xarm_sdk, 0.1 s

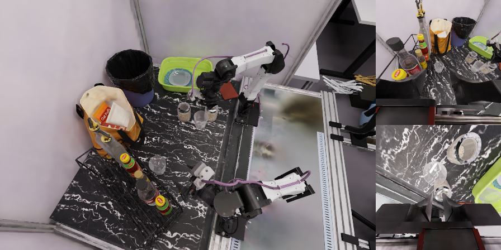R 213 -161 165, 30 20 -93, 62 -79 3, 28. L 213 281 344, 91 -41 -9, -41 -91 1, 69. Camera 142 451 972, 15 -49 -86, -96 -28 0
right.set_servo_cartesian([213.4, -160.5, 164.8, 178.2, -20.8, 38.7])
right.set_gripper_position(272)
left.set_servo_cartesian([213.3, 280.9, 343.6, 174.4, -84.6, -18.8])
left.set_gripper_position(679)

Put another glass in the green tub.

right.set_servo_cartesian([206.9, -138.6, 158.1, 177.3, -21.5, 42.0])
right.set_gripper_position(276)
left.set_servo_cartesian([213.4, 280.9, 343.6, 174.0, -84.6, -18.4])
left.set_gripper_position(686)
